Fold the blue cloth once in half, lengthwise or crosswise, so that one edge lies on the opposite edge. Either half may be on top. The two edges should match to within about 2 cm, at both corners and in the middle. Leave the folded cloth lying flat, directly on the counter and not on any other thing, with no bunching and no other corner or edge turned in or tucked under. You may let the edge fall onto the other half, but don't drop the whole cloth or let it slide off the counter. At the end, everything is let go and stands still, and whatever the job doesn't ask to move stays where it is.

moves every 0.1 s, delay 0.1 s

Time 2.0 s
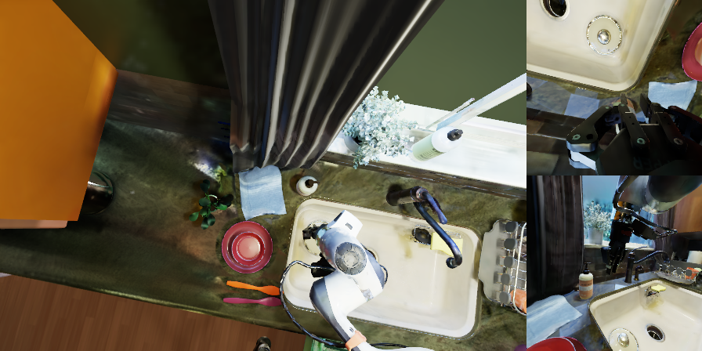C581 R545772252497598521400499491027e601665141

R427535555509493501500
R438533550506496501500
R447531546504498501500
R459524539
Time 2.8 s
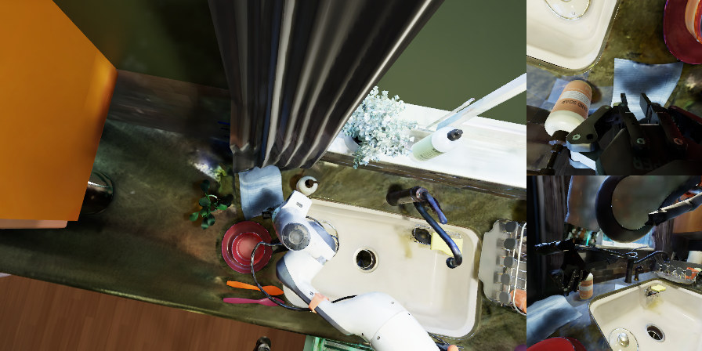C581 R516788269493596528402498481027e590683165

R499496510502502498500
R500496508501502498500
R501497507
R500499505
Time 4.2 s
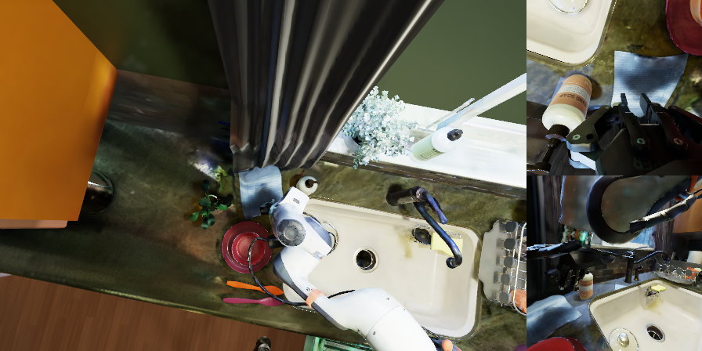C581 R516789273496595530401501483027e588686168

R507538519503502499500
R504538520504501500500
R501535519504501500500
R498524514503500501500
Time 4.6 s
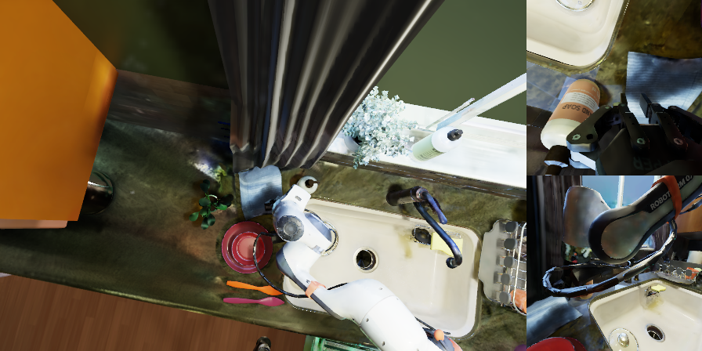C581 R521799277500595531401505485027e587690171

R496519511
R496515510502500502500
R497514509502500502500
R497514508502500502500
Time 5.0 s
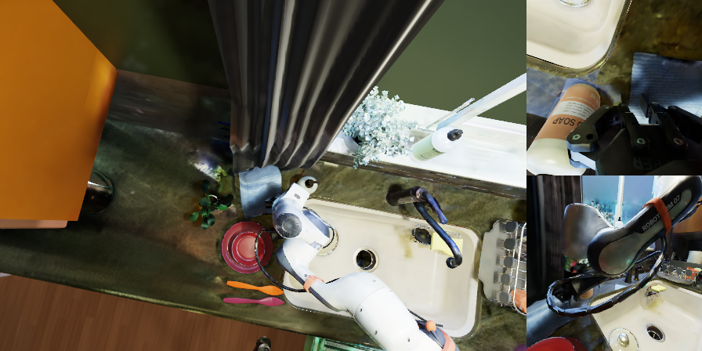C581 R521806279502595532401506486027e585694174

R496513507502500502500
R496511506502499503500
R496510506502499503500
R496510505502499503500
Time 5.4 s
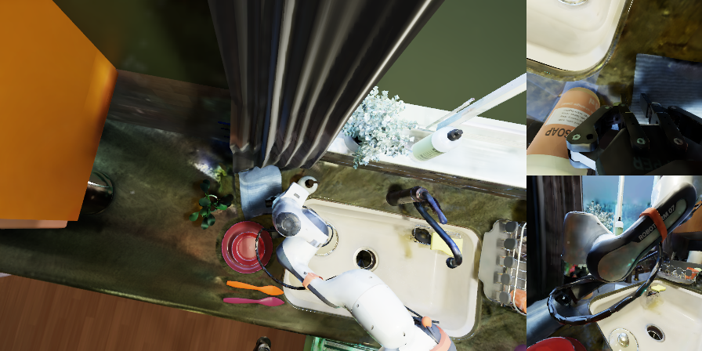C581 R521810280502595532401507486027e584697175

R496510505502499502500
R496507504502500502500
R496506503
R496506503
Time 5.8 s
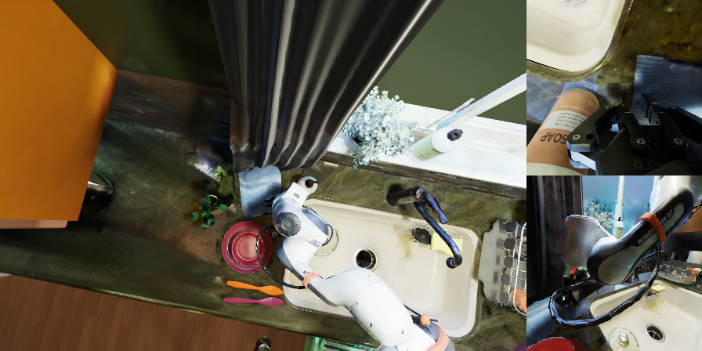C581 R521811281502595533401507486027e584698176

R497506503
R497506503
R497506502
R498506501
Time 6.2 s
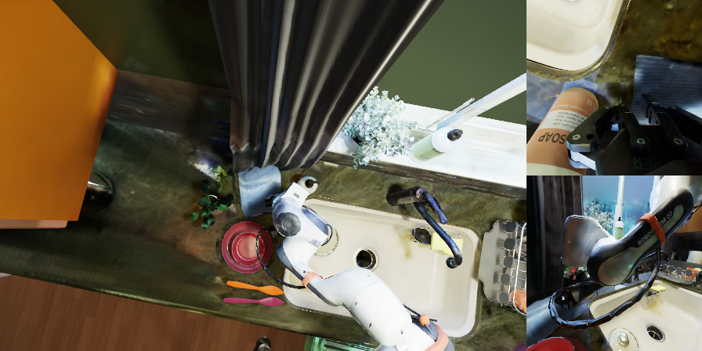C581 R521811282501594534401506486027e584698176

R499506499
R499506499
R499506499
R500506498
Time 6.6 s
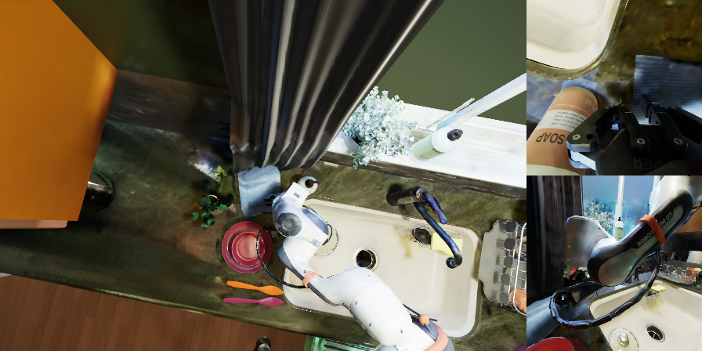C581 R521811282500594534401505486027e584698176

R500506498
R500506498
R500506498
R500506498
R500506498499500500472
R500506498499500500472
R501506498499500500474
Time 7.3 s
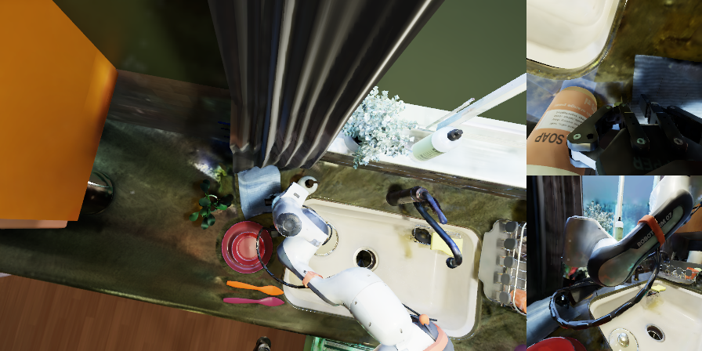C581 R520811282499594535401504486020e584698176

R505506498499500499484
R507505498499500499491
R507505498499500499491
R507497498499500499491
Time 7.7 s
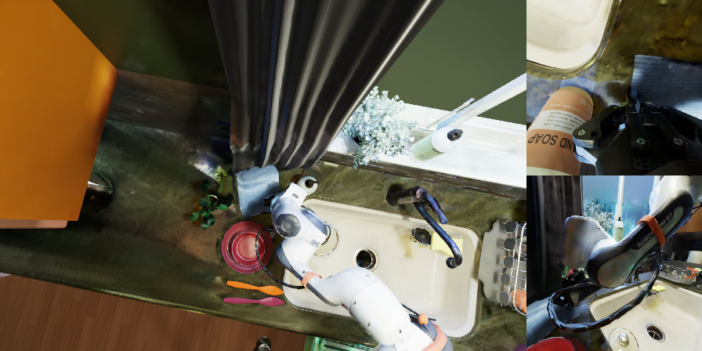C581 R519811282499594535401504486009e584698176

R507490498
R506474498
R506458498
R506439498
R506424495
R505425492497499499491
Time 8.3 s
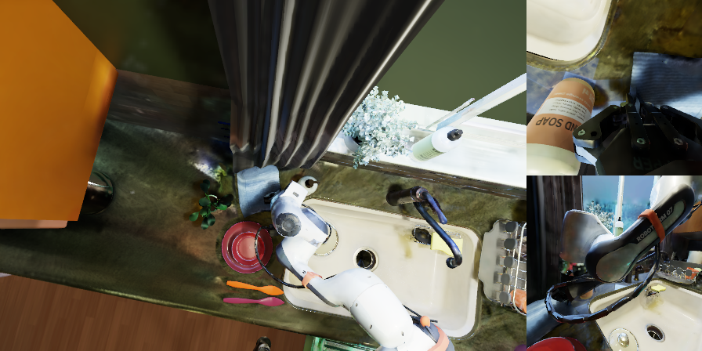C581 R519805284499593536401504487009e584696175

R505433489496499499491
R506453487496498499491
R506470487496498499491
R506482487496498499491
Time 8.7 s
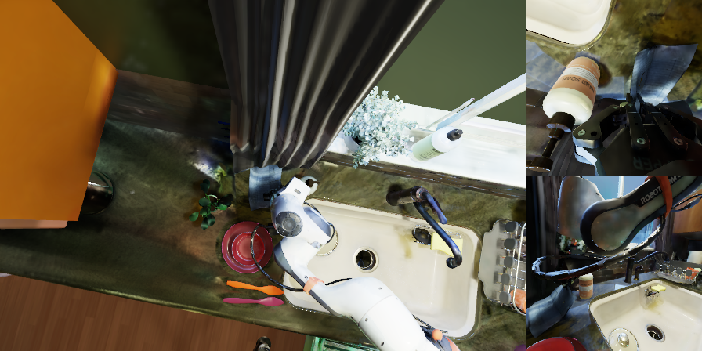C581 R519790285500593537401504488009e586691171

R505487487496498499491
R505487487496498499491
R505487488496498499491
R505487489496498500491
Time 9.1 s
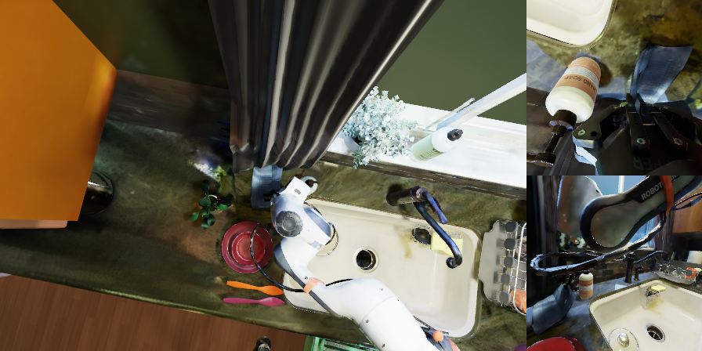C581 R519789284500593536401505488009e586690171

R504488491498498500491
R504492493
R503497495
R501501497
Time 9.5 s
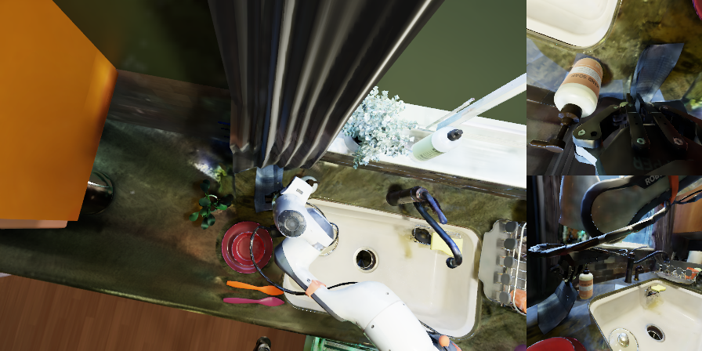C581 R520786282499594534401504486009e587688169

R500503499
R499503502
R499501503
R498500504
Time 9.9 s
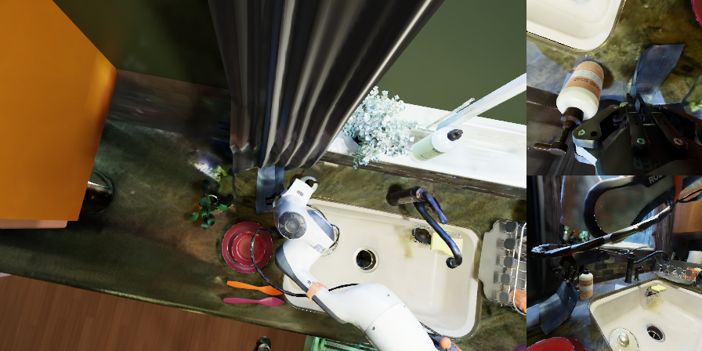C581 R520786281500594533401505486009e588687169

R498500504
R498500503
R498500503
R498500503
R498500503
R492503503500501501491
R487506503500502501491
R476513503500504501491
R466520503500506502491
R461527504500508502491
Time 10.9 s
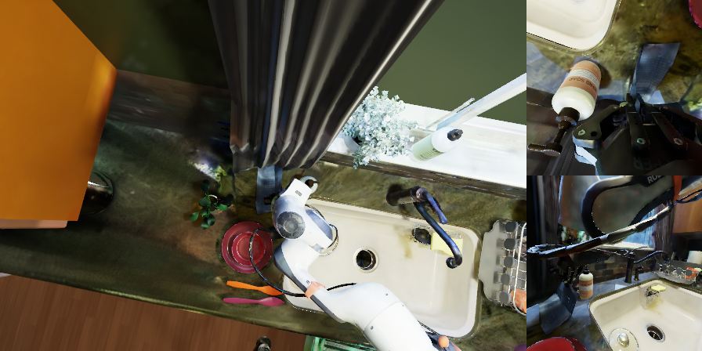C581 R518787281499594533401504486009e586688169

R461530505500509501491
R464533507501510500491
R467534508501510499491
R472534509501510499491
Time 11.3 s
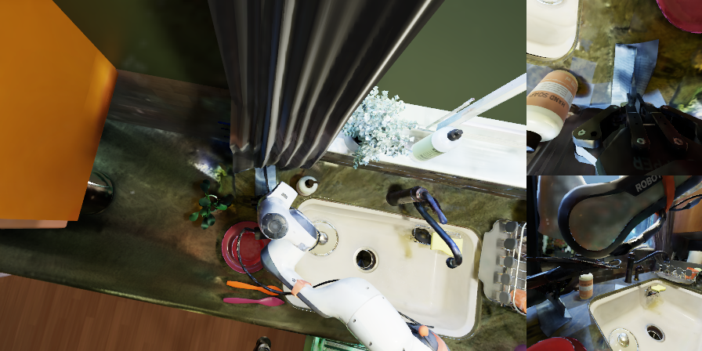C581 R506795280497595533400500492009e580695172

R476533510501510499491
R482530510501509498491
R487528510502508498491
R493525508501507497491
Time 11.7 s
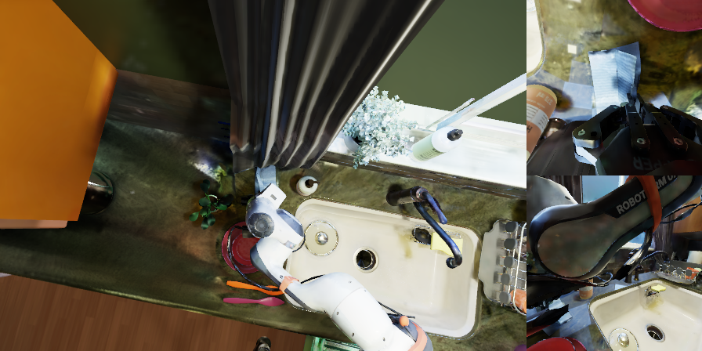C581 R498803280497595532400497499009e575703175

R496521508502506497491
R497512507502505497491
R499506506502504497491
R500502506502503497491
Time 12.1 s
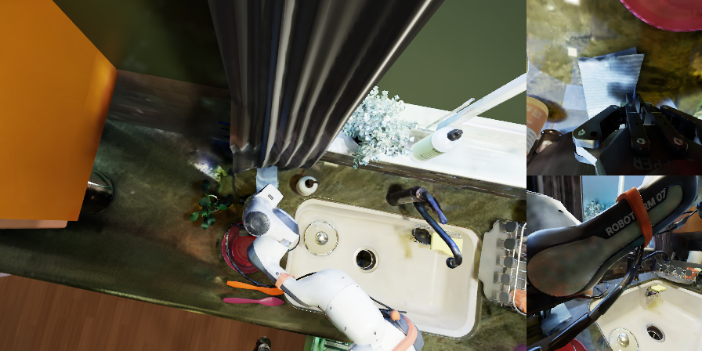C581 R496809281498595532400497502009e572708176

R501501505502503497491
R501501504502503497491
R502502503502503496491
R501503503502502497491
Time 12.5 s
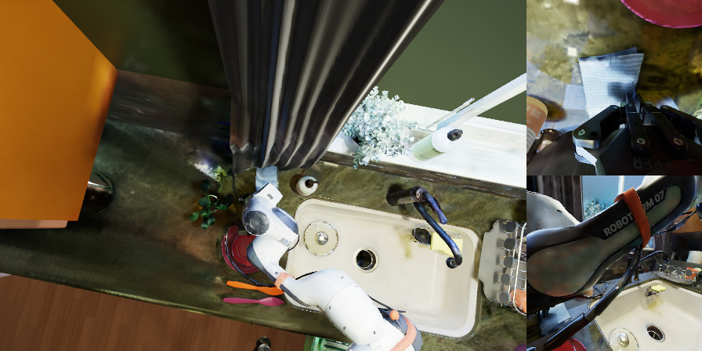C581 R496809281499595532400497503009e572709176

R500502502501501498491
R500502502
R501500502
hold
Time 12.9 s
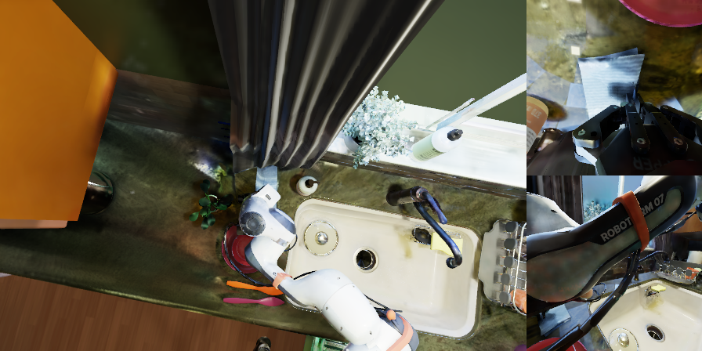C581 R496809282501594533400500505009e571710176

hold
hold
hold
R501500499500500500519
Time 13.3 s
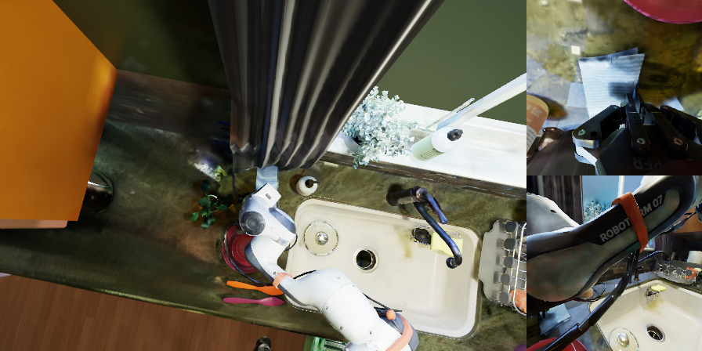C581 R496809282501594533400500505009e571710176

R501500499500500500519
R501497499500500500519
R500494499500500500510
R501486498
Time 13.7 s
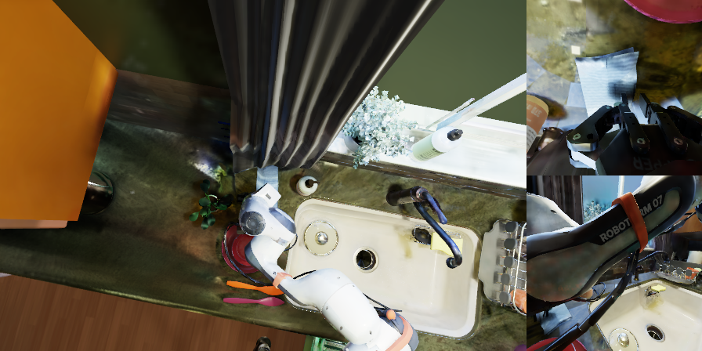C581 R496809282501594533400500505027e571710176

R501477497
R502462492
R504449486
R506442477
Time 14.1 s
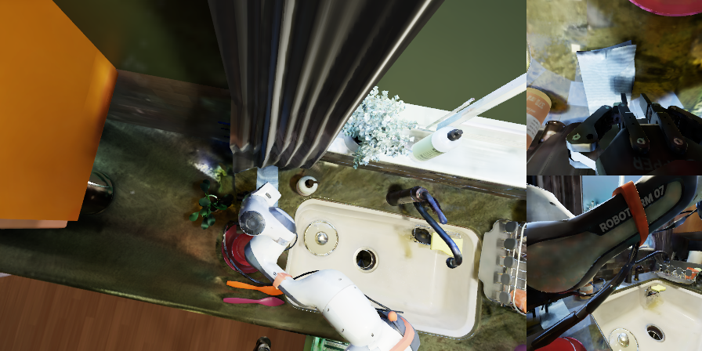C581 R496804283501594535400500505027e571708175

R508440468
R512445459497499500500
R515449452497499500500
R514466459496499500500
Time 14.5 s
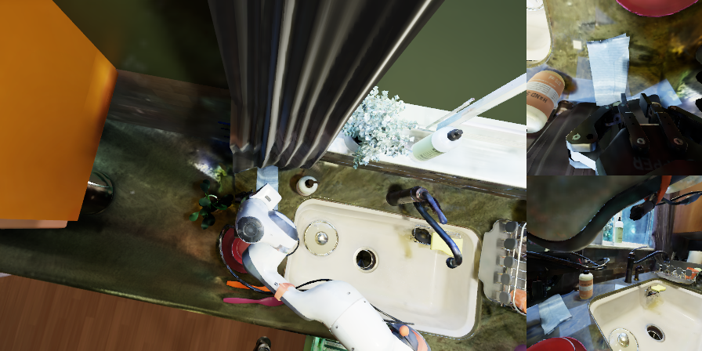C581 R496787280502593537400500505027e573698171

R513482467496500501500
R511495475496500501500
R508503481496500502500
R505504485496500502500
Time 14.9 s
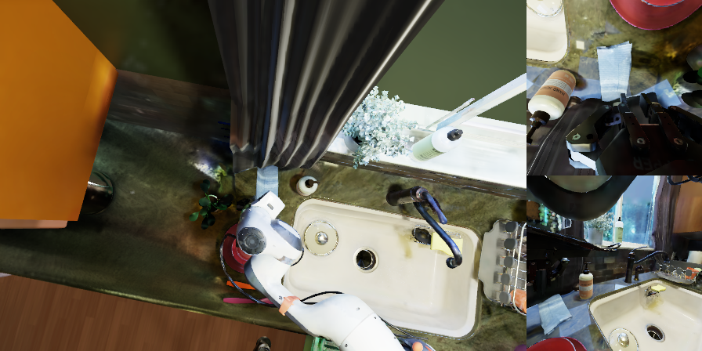C581 R499779274503593536400502504027e576690166

R503502487497500503500
R501499489498500503500
R501498492
R500499495
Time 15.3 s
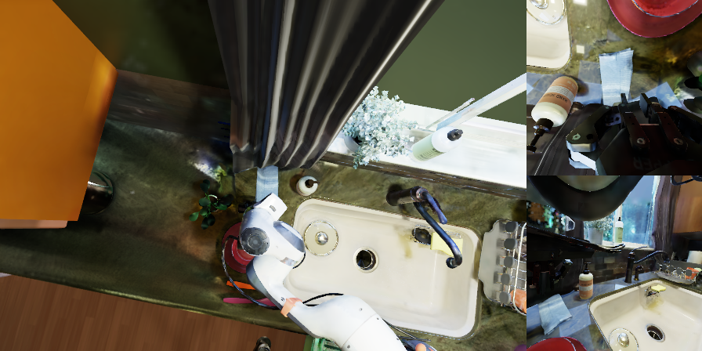C581 R500780271502594534400500505027e577689165

hold
hold
R499502502
R499501503
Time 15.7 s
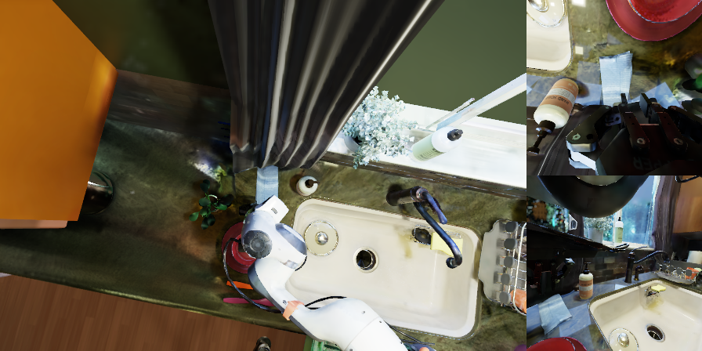C581 R500780270501594534400499505027e578687164

R499501503
R498500503
R498500502
R498500502
R498500502
R498500502
R498500502
R498500502
R498501502
R498501502
R499501502
R499502501
R499502501
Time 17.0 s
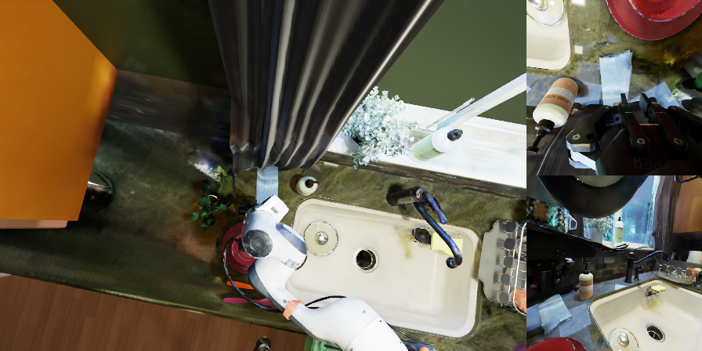C581 R500780270501594534400499504027e578687164

hold
hold
hold
hold
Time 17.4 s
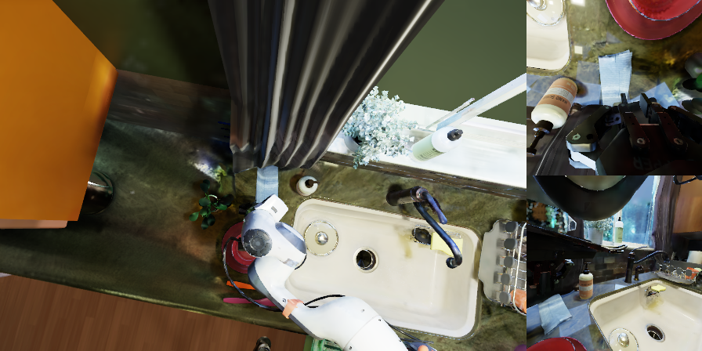C581 R500780271501594534400499504027e578688165

done
